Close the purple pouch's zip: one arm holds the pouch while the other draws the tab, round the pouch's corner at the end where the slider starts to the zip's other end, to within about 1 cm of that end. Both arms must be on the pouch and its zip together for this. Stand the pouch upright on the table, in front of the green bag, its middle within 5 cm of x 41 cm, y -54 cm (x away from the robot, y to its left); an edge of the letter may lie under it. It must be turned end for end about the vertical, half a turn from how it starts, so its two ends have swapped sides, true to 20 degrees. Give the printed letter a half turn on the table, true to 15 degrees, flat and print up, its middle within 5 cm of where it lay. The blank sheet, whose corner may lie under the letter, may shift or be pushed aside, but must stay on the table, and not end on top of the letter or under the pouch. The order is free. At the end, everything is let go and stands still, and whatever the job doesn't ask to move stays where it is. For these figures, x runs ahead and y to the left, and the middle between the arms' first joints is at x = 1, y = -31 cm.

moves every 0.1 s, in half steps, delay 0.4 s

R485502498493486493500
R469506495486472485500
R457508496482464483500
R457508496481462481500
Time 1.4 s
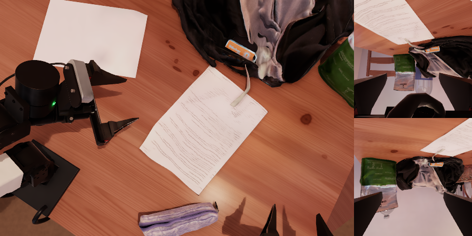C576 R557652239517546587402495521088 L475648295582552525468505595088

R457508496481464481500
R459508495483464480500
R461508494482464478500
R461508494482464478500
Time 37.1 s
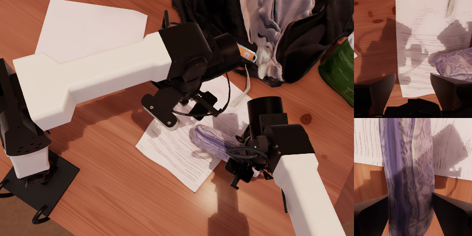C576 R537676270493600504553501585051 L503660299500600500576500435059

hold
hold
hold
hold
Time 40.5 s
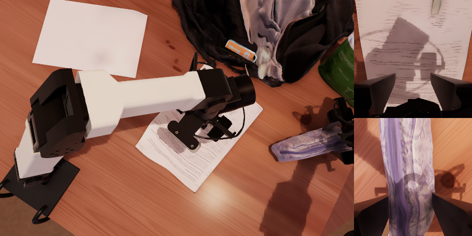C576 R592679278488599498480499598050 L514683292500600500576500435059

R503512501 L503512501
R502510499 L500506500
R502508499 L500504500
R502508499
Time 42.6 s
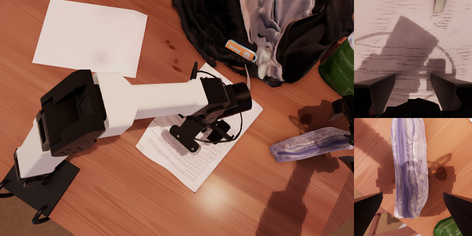C576 R592669277493600506479493598087 L515692292500600500576500435059

R498478466510500494500 L487506487499482503500
R498484478507500496500 L489506490499488503500
R501490490 L485506483499478503500
R502494499 L483506480498470501500
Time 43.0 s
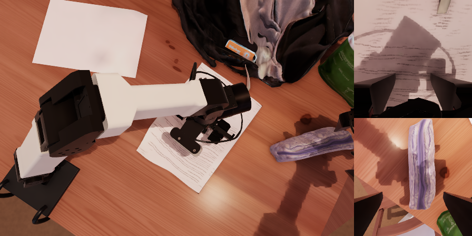C576 R590661269496599511479489597087 L514692291501600501581500441059

R503496501 L484506482497474502500
R502496499 L489506490497440502500
R502494499 L491506494497404502500
R502494499 L492506495497380502500
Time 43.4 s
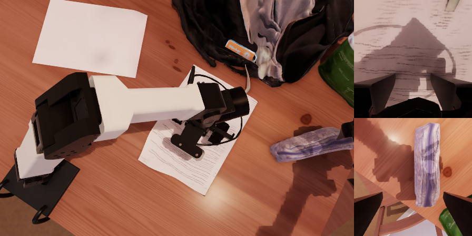C576 R590659265498599513479487597087 L513692289501600501587500451059

R501496502 L494506494497374502500
L495506496497372502500
L495506496498372501500
L497506495498372501500
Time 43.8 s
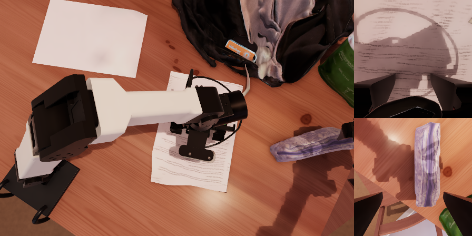C576 R590659265498599514479486597087 L512692288501600501600499492059

L498506497498372501500
L496506498498372501500
L497506499498370501500
L497506499498370501500
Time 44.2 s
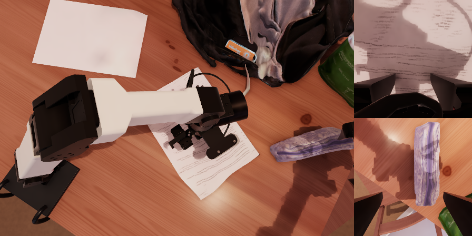C576 R590659265499599514479486597087 L511692288500600501576499565059

L497506499498372501500
L499506498500372500500
L500506500500370500500
L504506502500410500500
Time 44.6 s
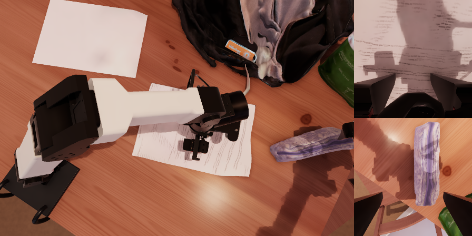C576 R590659265499599514479486597087 L511692287499600501507499600059

L509506506500450500500
L512506509500472500500
L516506511500478500500
L516506511502480499500
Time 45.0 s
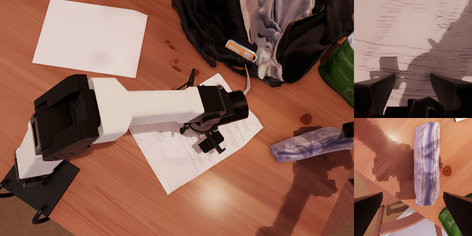C576 R590659265499599514479486597087 L511692287498600500436499577059

L510506508502488499500
L504506507
L501506506
L501506506
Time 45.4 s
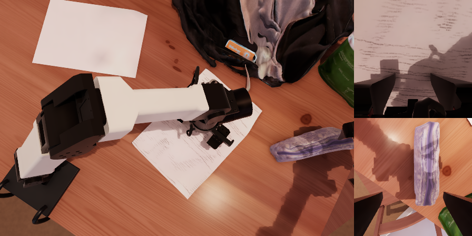C576 R590659265499599514479486597087 L514692287498600499422499563059

L501506506
L501506506
L501506506
L500504504
L502504503
L502504503
L499504503
L499504503
L499504503
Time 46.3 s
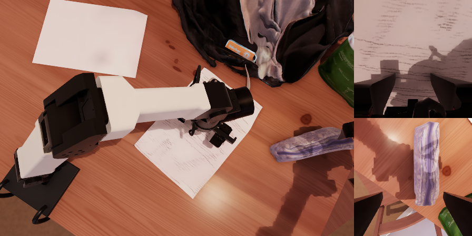C576 R590659265499599514479486597087 L515692288499600499420500560059

L499504503
L499504503
L499504503
L499504503
L496464505
L493426504
L465398508
L438390510
L420396514
L413400516
L445436506
L473472498
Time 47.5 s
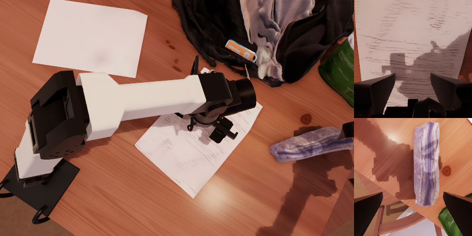C576 R590659265499599514479486597087 L512680290500600500419500559059

L491492494
L494490494
L496490493
L496490493
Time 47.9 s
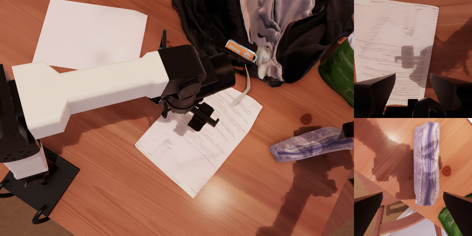C576 R590659265499599514479486597087 L500666293499600500419499558059

L497490495
L499492498
L501496497
hold
hold
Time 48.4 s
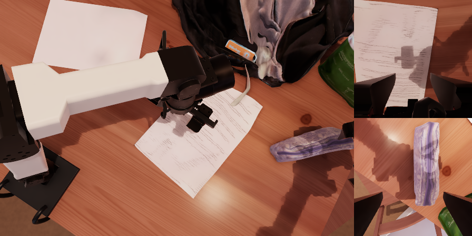C576 R590659265499599514479486597087 L500666292498600500419499559059

hold
hold
hold
hold
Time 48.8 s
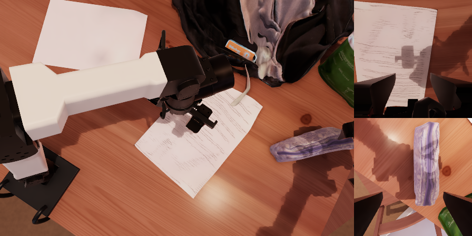C576 R590659265499599514479486597087 L499666292499600500419499559059

hold
hold
hold
hold
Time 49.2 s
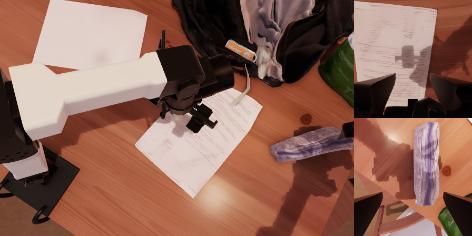C576 R590659265499599514479486597087 L500665292499600500419499559059

hold
hold
hold
hold
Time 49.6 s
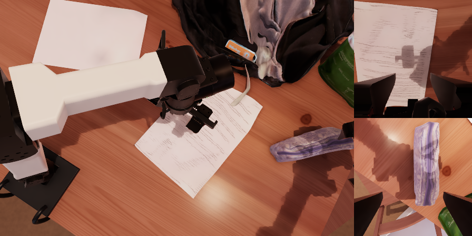C576 R590659265499599514479486597087 L500665292499600500419499559059

done
